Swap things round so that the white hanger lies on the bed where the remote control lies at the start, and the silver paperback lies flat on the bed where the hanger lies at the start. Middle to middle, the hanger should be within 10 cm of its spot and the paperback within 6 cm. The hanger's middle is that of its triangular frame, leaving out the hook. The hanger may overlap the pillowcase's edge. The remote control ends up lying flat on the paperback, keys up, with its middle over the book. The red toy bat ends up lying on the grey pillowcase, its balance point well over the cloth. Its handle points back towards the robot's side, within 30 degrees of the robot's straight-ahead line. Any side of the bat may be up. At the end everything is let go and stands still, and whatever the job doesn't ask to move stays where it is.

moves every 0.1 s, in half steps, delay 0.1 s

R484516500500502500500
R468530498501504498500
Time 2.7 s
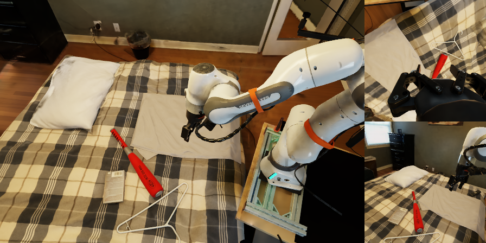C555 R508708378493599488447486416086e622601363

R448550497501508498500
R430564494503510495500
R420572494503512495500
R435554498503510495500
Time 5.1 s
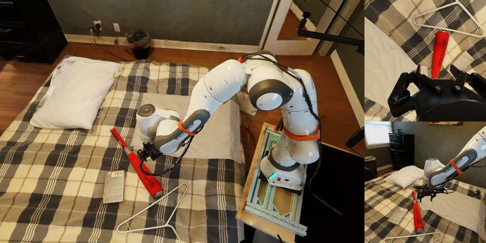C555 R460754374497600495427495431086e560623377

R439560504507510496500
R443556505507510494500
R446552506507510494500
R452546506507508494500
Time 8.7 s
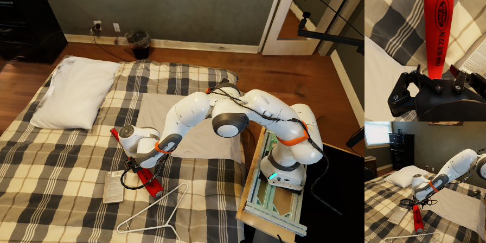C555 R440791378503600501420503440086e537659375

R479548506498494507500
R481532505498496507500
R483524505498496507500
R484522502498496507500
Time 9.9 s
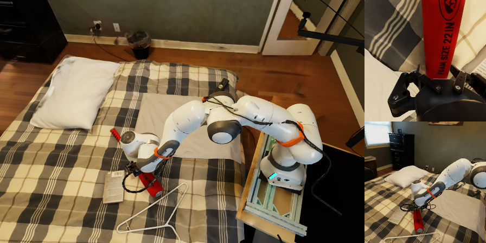C555 R438801379502600501420502439086e535669376

R490504503497496505500
R492504502497496505500
R492504502
R496504501
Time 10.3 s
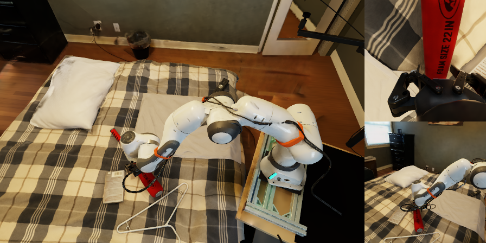C555 R437801379501600501421501438086e535669376

hold
hold
R501498496
R500498494
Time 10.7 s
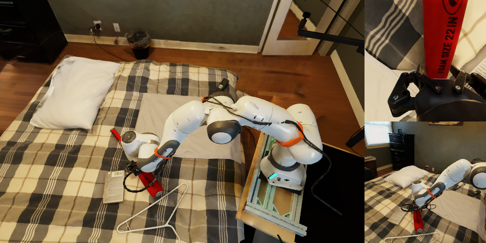C555 R437802380500600501422500438086e535670376

R500498494
R500498494
R501498496
hold
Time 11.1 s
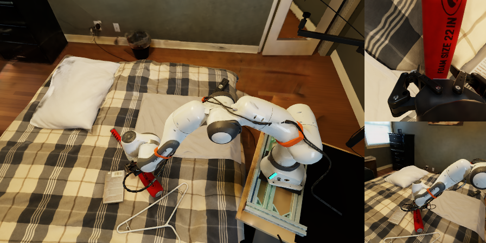C555 R437802379500600500422500438086e535670376

hold
hold
hold
R502498499502500499460
R502498499502500499460
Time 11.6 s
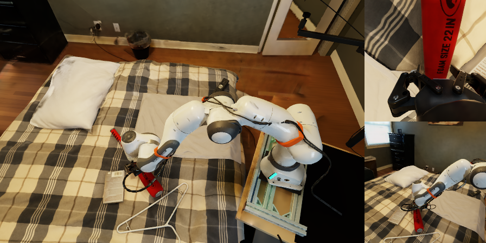C555 R437802379500600499421500438083e535670376

R502498499502500499460
R502498499502500499460
R502498499502500499460
R502500499502500499460
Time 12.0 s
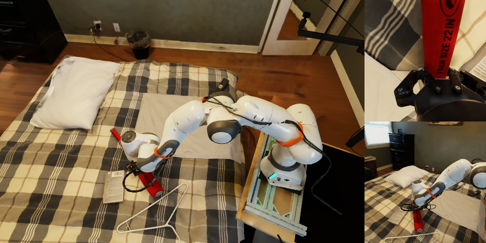C555 R437802379500600499421500438054e535669376

R502500499502500499460
R502500499502500499460
hold
hold
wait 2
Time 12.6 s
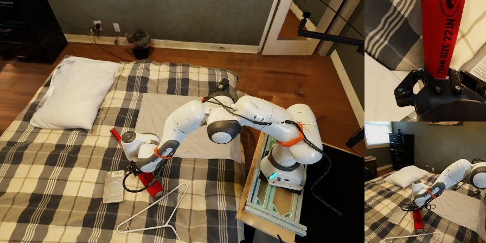C555 R437802378500600499422500438054e535669376

R503478503502504499490
R503454503502506499490
R507414513502518499490
R513376519501528498490
